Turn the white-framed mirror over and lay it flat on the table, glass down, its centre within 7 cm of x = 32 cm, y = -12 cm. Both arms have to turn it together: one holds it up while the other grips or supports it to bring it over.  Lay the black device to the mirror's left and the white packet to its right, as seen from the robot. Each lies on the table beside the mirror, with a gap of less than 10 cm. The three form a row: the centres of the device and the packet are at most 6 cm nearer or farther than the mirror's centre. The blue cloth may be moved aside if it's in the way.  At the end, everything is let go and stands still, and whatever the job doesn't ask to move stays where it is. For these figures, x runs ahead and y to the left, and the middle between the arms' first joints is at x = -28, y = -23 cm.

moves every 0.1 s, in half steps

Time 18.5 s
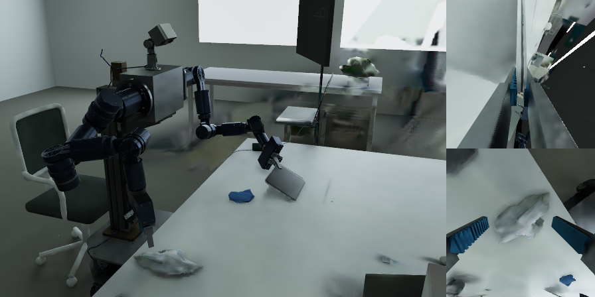C520 R439680546509600504457500590093e369617562 L569693719525529408541411483007e482673807

R503512490500490500500 L504500505511492496540
R505526483500480500500 L507498508525482493540
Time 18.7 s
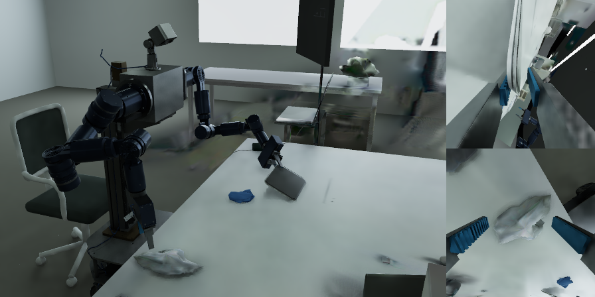C520 R439682544508600505452500588093e370618562 L570693720530534411541411479032e480673806

R511548471500464500500 L506496504527482492540
R517566458500448500500 L507492502523484492540
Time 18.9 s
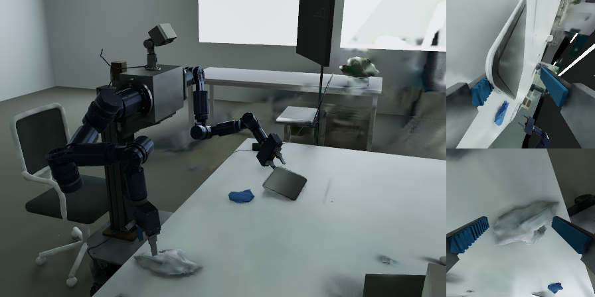C520 R441688540507600506437500578093e372620562 L571692721537542417539412473068e476673801

R515572460500452500500 L504500501523484492535
R513574465500460500500 L503508501525482493514
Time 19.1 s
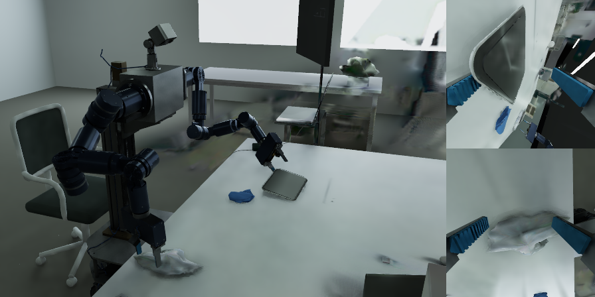C520 R442696536506600508424499565093e377623562 L572692721544548424539414468091e472673797

R510566479500476500500 L499516503523484494500e470502481
R504560494500494500500 L495520504521484494500e474506499
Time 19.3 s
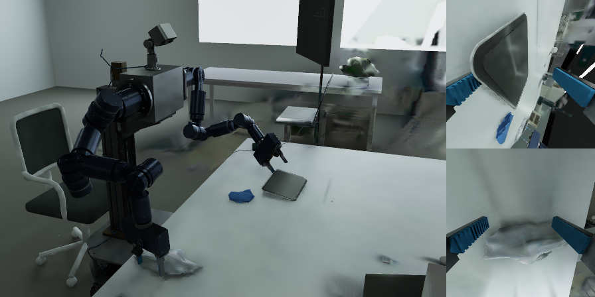C520 R444702534506600508420500560093e379625563 L571694721549553431539416463093e469673794

R506542506 L494520506519488493500
R507526512 L496518506515490495500
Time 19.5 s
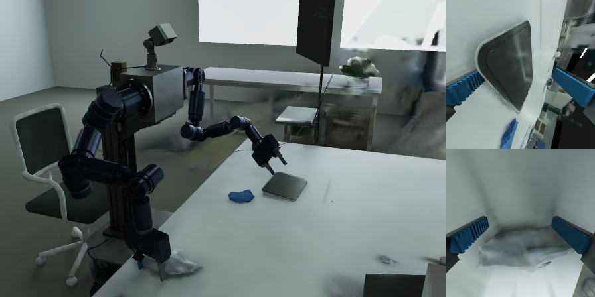C520 R444706535506600508420500560093e380626563 L571696722553556437539417459093e466673793

R515512522500504500500 L499512503510492498500
R521504533500508500500 L498506501506496498500e510510526
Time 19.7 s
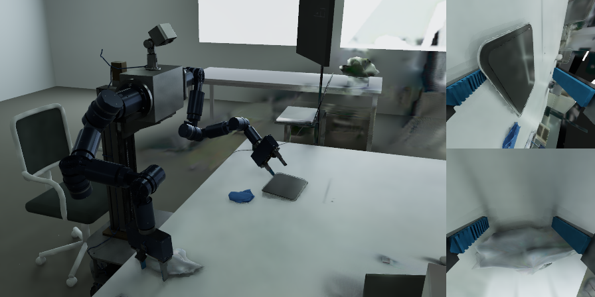C520 R446707538506600507421500562093e380627563 L571697721555557440540418458093e465673792

R528502541500508500500 L495504504e515518548
R532500546500506500500 L493504511
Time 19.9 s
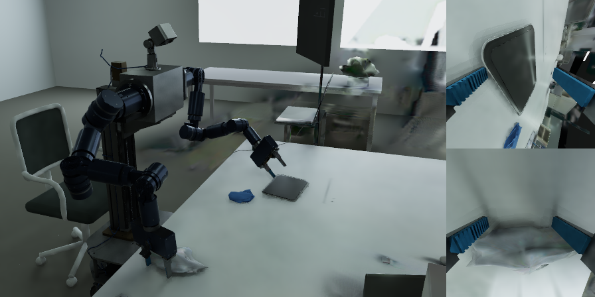C520 R449707542507600507424501564093e381628564 L570697722556558440539418458093e466674797

R538500552500506500500 L485500518
R541500555500508500500 L478500523
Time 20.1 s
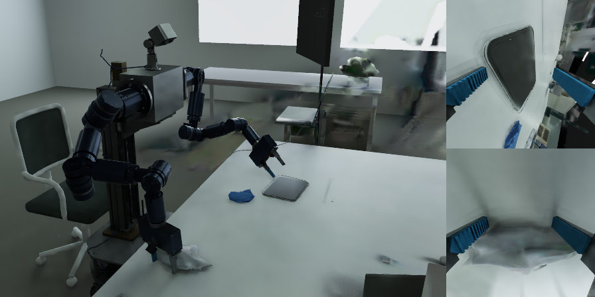C520 R453708548507600507426500567093e383629564 L568697724556557440539418458093e465675798

R547500559502508499500 L475494526e492514537
R552500562500508500500e539530513 L474484527e496514542
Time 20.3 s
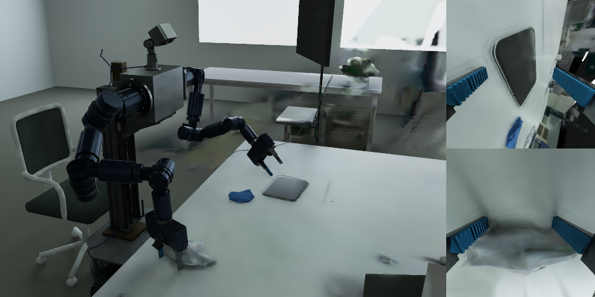C520 R458708555506600507428500570093e386631565 L566695727556557440539418458093e464677802

R555500563500508500500e544532516 L475464526
R557502562500508500500 L479446525
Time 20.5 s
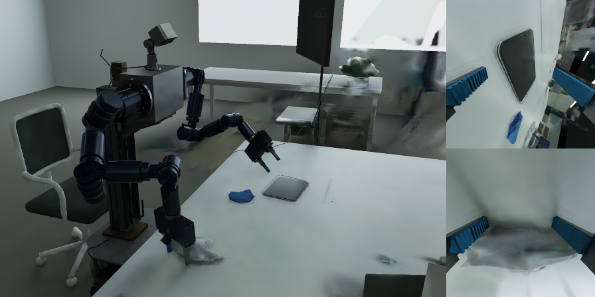C520 R464708561507600507431500572093e391635567 L563691730556558440539418457093e463677804

R558500560500506500500 L485454516
R558500560500504500500 L489468510
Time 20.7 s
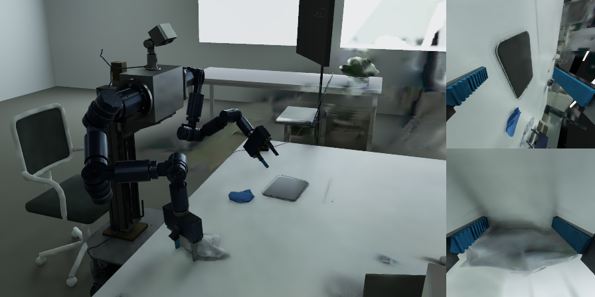C520 R470709568507600507433500574093e397636568 L561687732556558440539418457093e464677803

R561500561500504500500 L496484506e513502512
R562500558500504500500 Le512504517
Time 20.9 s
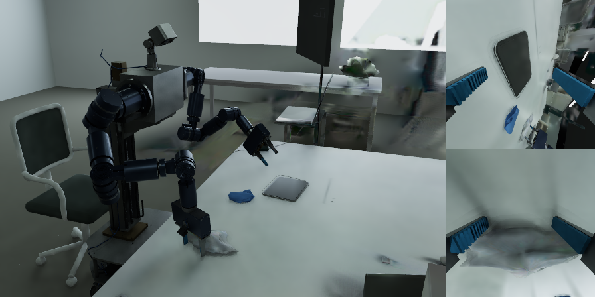C520 R477709574507600506434500575093e403638571 L561685732556558440539418458093e465677804

R561500557
R560498555502502499500
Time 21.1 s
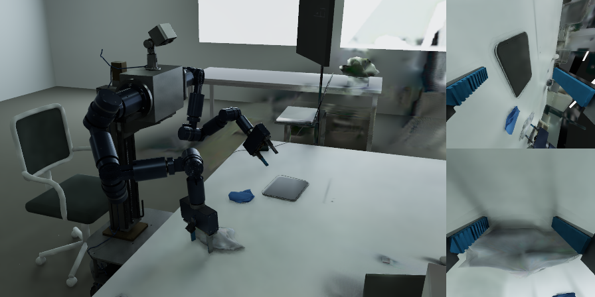C520 R483709580507600507435499576093e409639573 L561685732556558441539418457093e465677805

R544498539
R529500526
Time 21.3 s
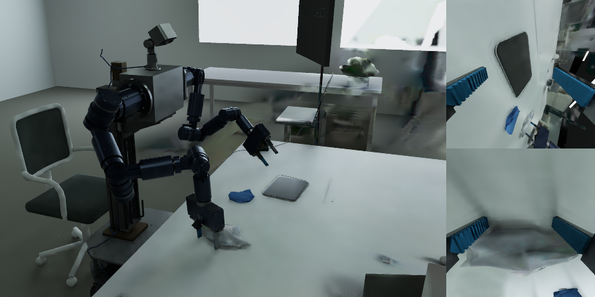C520 R488709584507599507435499576093e414639575 L561685732556558441539418457093e465677805

R515500512e514512514
R504500505e503510509
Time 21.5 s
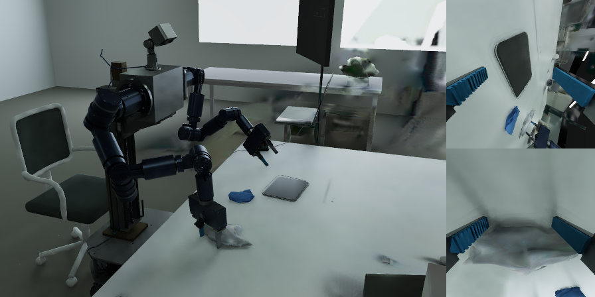C520 R489708584508599507435500576093e415640576 L561685732556558441539418457093e465677805

hold
hold
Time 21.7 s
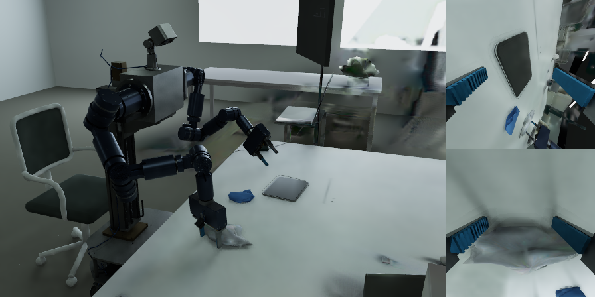C520 R490708584508599506435500576093e415640576 L561685732556558441539418457093e465677805

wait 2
R510500509501502497500 L497498516504506499500
R519498518502504495500 L496496531507512495500
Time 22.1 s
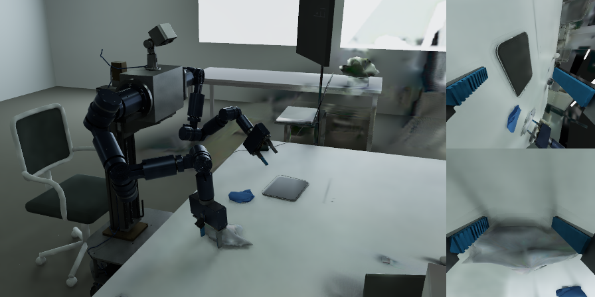C520 R491708586509599507436500577093e416640577 L561685734555558440537419455093e467678808

R538498533504506492500 L494494566516524490500
R552500545507506491500 L491492597524534485500
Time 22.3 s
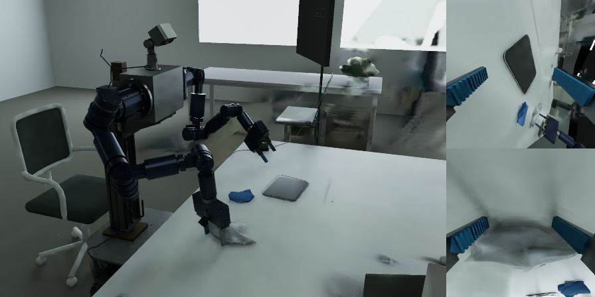C520 R495708590512599509438500578093e418641579 L560684742551560438528421446093e471678818

R558500549507504491500 L489492617527540482500
R560498548507504491500 L489494627529544481500
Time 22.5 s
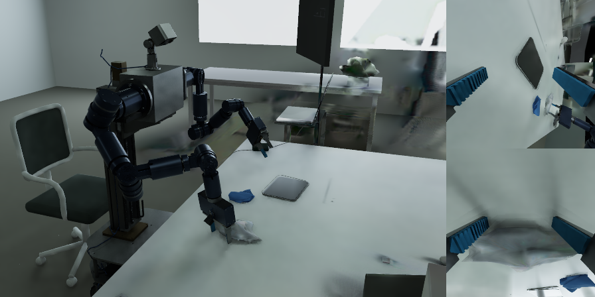C520 R501709595515598512439500580093e421642581 L559683756545563437512426434093e477676834

R561498550509502490500 L487494628529546481500
R563498550509500488500e532516535 L487498628529546481500
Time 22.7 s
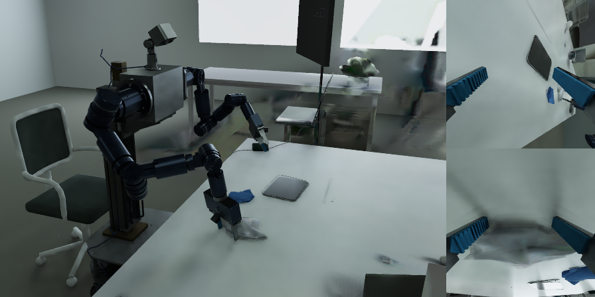C520 R508708600519597515440500580093e425643584 L557682769539567437493433426093e481670851

R564498547509500488500e533516539 L485498629529544481500e505436626
R563500550509498488500 L488500630531544480500e495434608
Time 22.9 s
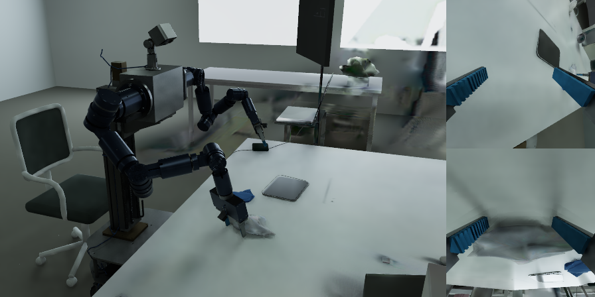C520 R515708606523596518440500580093e428644588 L556681784533571438475444421093e482663864

R564498547509496488500 L487502628529546481500
R563498545509494488500 L485502629527544482500
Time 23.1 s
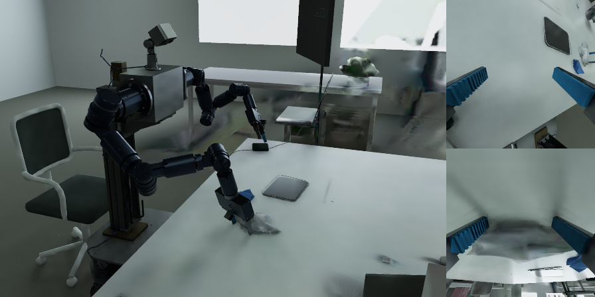C520 R522709610527594521439500579092e432644591 L555682798528576441456456422093e481656874

R564498547509492488500 L488500632529544481500
R564498547509492490500 L486500631529544481500
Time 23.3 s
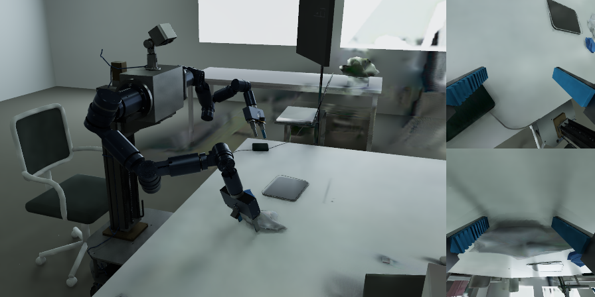C520 R526708613529593523437501577092e434644593 L553682812524580445439469427093e479651880

R500500500500500500500 L500500500500500500500
R500500500500500500500 L500500500500500500500
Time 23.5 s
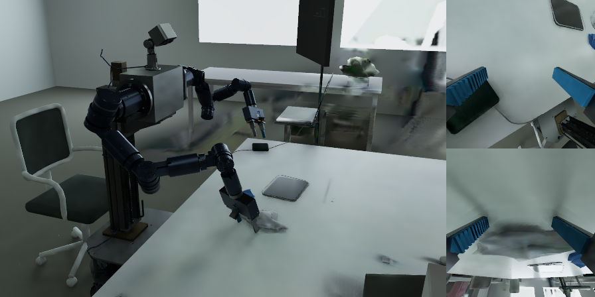C520 R525708613529593523437501578092e434644593 L553682812524580446439468427093e478649882

R490498495 L498498541511518490500
R495500498 L500498517
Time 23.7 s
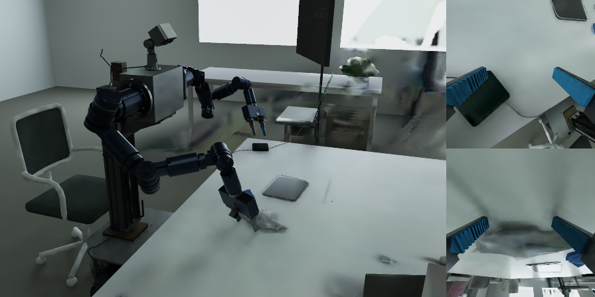C520 R525707613529593523436501577092e434644593 L553682816524581447435473429093e478648883

hold
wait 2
R503498503 L497500516504506499500
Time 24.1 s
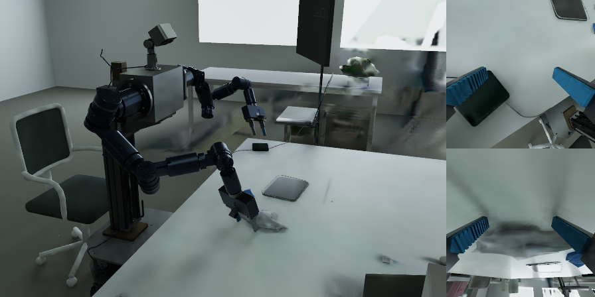C520 R525707612529593523437501577092e434644593 L553682817524582447435473429093e478648883

R506496504 L495502534507512495500
R514496510 L493502569516522490500
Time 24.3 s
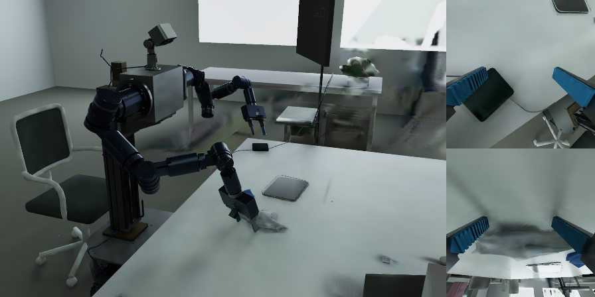C520 R525708613528593523437501577092e434644593 L552682822522583449429478433093e477646884

R521498516 L489502598522532485500
R527498522 L488502607524534485500
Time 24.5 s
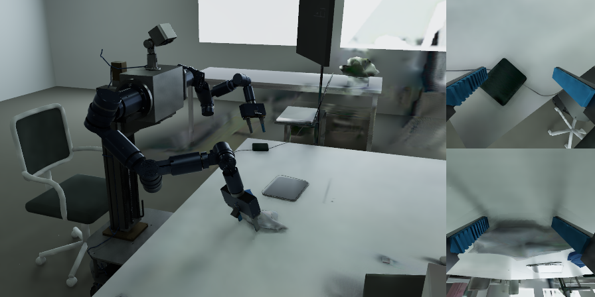C520 R526708614528593523437500577092e436643594 L551682830521585452422486439093e475645886

R533498526 L487502605523534487500
R536500529 L492502577518524491500
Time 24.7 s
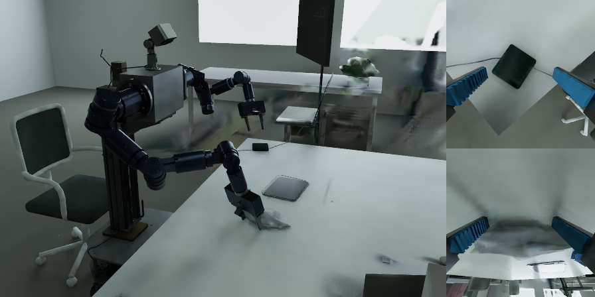C520 R531708617528593522437500578092e440641598 L550682843520589459413497451093e473642888

R537498531e535492543 L495500544511514494500
R534498528e533492543 L497502520504508499500e499506496
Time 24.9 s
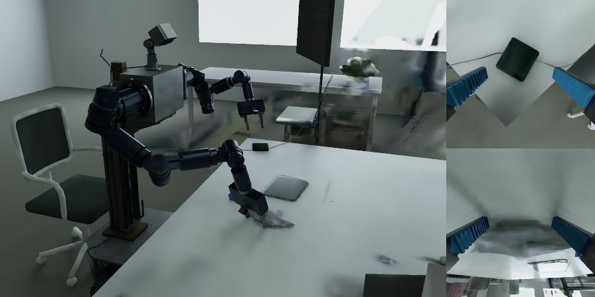C520 R535708621528593522437500578092e444640603 L549682847519590460411499455093e473642888

R531500527 L499500504
R525500521
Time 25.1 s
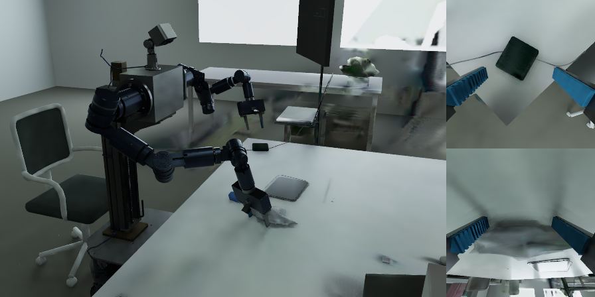C520 R538708623528593522437500578092e447639606 L549682847519590460410499456093e473642888

R518498515
R509498507
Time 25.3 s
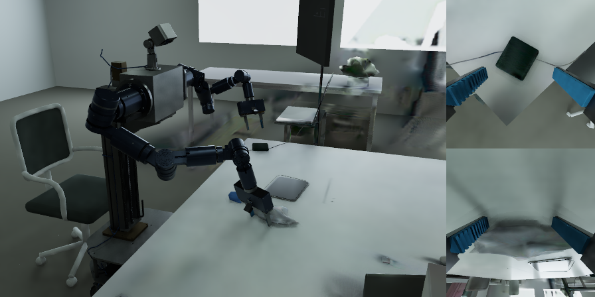C520 R539708624528593522437501578092e448638608 L549682847519590460410499456093e473642888

R503498503
hold
